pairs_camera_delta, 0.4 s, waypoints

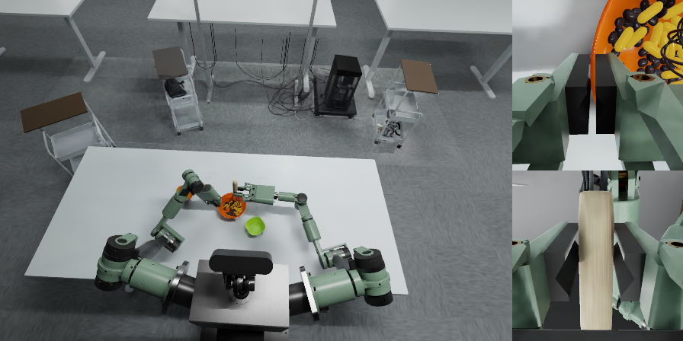R -101 106 1367, -99 -10 9, -14 82 -55, 21. L -211 185 1470, 27 50 83, 96 -11 -25, 3. Camera 1391, 2 -55 -83

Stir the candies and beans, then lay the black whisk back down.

R: position x=-2 y=+26 z=-19 rotation rx=-0.3 ry=+0.2 rz=-0.4 grip=-21 | L: position x=+0 y=+0 z=+0 rotation rx=+0.0 ry=+0.1 rz=+0.1 grip=-3
